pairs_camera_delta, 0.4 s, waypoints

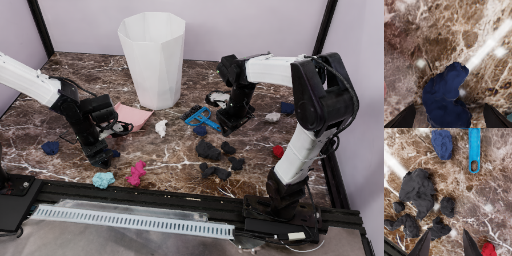R 115 6 973, -11 63 77, 74 -47 49, 40. L -283 89 998, 13 65 75, 54 58 -60, 82. Camera 767, 0 -72 -69

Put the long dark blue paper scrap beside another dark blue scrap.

R: grip=+1 | L: grip=-57
